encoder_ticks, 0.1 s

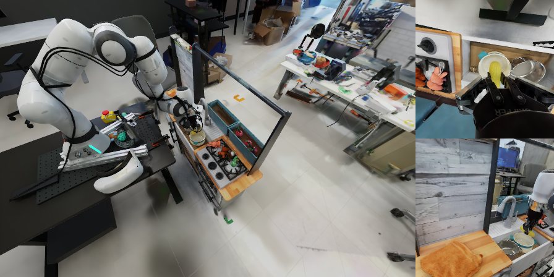R joints 0 54 -6 -113 -26 172 11, 571 -51 149, 8 -15 -99, -20 97 -16, 31. Camera 311 -704 995, 29 52 -81, 87 -49 -1
2050,2658,1980,761,1747,4003,2175,31

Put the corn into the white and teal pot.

1844,2737,2151,833,1791,3973,2075,0
